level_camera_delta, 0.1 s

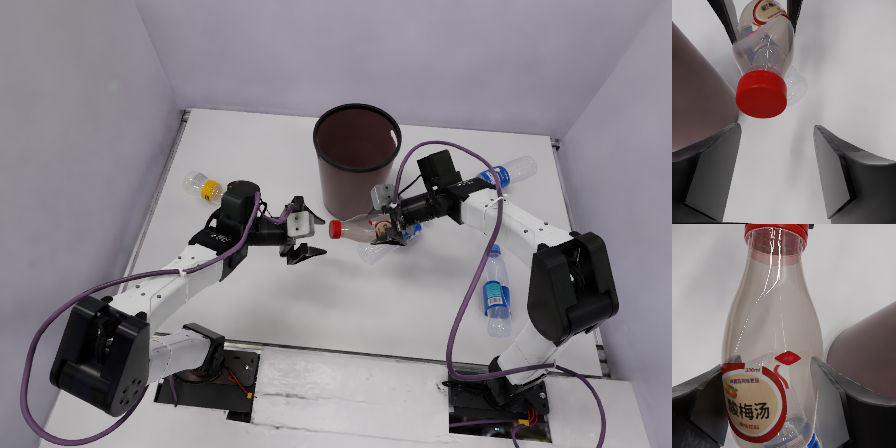R 93 755 432, -88 47 -7, -18 -21 96, 57. L -20 730 399, 95 28 16, 9 24 -97, 63. Camera 900, 2 86 51, 100 -2 0

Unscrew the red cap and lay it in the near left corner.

R500500500500500500459 L518492511505499496500
